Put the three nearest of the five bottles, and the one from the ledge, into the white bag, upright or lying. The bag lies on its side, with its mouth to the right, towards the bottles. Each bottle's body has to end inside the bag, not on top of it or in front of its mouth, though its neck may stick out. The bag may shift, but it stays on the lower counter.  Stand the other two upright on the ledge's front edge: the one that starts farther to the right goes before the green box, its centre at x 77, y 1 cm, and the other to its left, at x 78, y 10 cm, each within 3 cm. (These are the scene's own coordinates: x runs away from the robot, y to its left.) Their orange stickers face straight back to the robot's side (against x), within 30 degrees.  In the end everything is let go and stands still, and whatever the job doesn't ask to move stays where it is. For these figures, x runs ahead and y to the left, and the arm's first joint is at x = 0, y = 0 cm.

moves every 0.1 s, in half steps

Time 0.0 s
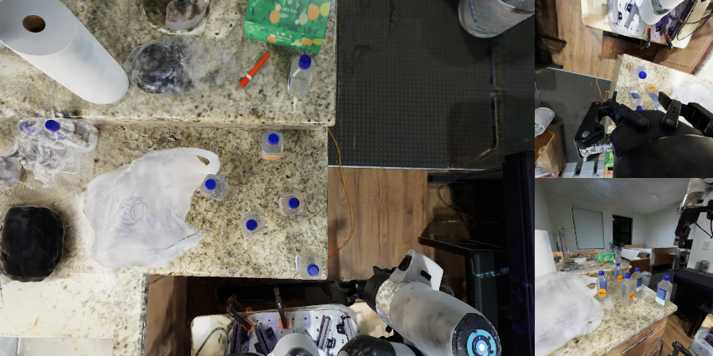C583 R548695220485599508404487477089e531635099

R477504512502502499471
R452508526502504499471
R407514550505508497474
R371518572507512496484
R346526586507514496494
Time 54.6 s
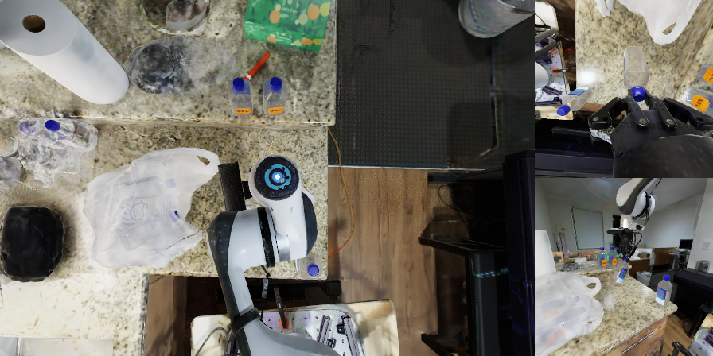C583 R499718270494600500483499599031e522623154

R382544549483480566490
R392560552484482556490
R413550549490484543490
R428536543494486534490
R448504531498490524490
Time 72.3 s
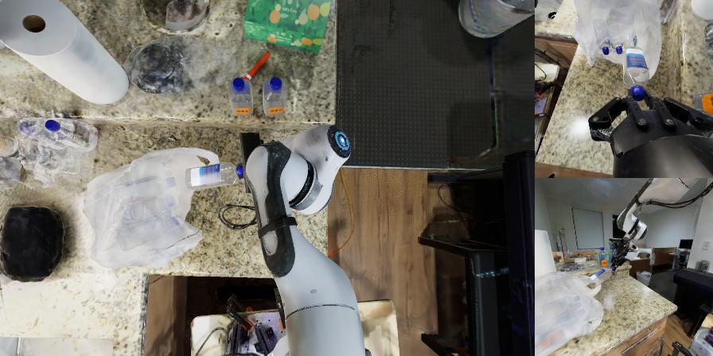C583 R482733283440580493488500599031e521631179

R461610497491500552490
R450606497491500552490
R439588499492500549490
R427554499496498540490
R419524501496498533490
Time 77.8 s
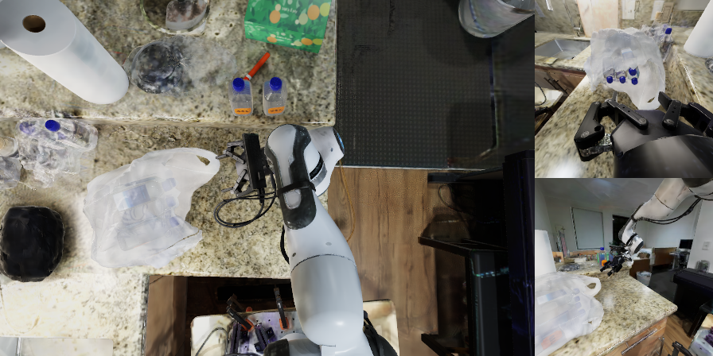C583 R465736281415549481480502598089e523638192

R502494487
R500496493
hold
hold
R498502504
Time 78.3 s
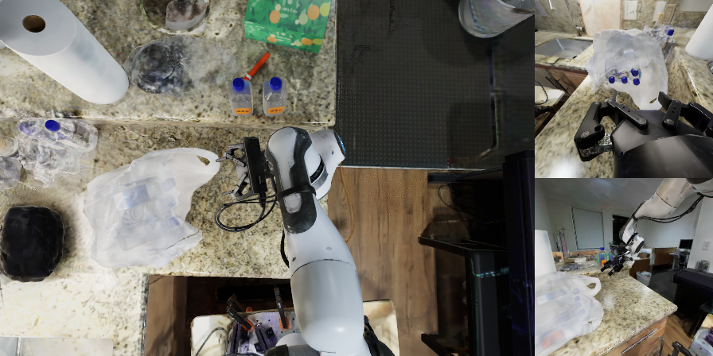C583 R466735279415549481479501598089e523637190

R499502505
R499502505
R499500505
R499500505
R499502505
R499502505
R499502503
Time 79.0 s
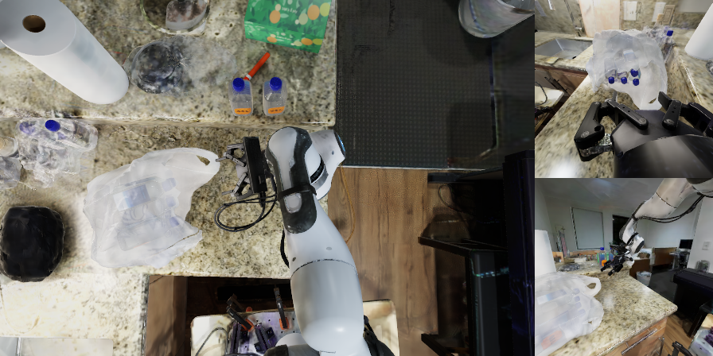C583 R465735279415549482479500598089e523637190

R499502503
R499504503
R499504503
R499504503
R499502503
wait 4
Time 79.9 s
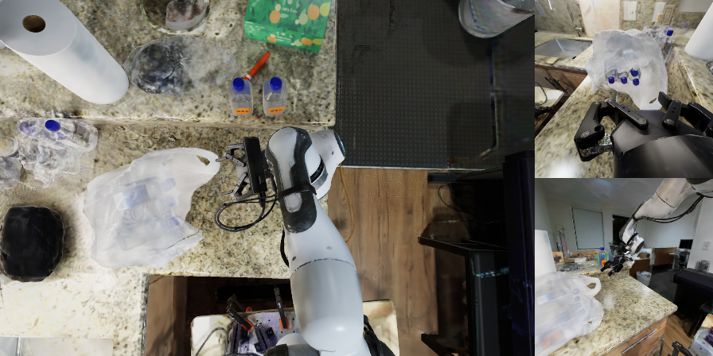C583 R465735279415548481479501598089e523637190

hold
hold
hold
hold
hold
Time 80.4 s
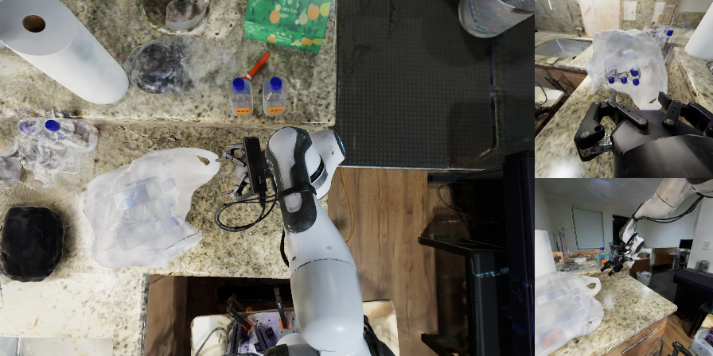C583 R465735279415548481479501598089e523637190

done
